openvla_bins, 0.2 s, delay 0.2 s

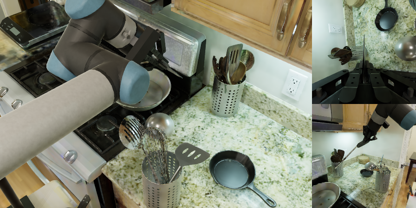R 16 -110 849, 58 34 74, -59 80 9, 4. Camera 943, 0 -72 -70

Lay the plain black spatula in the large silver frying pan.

119 124 172 145 133 141 0
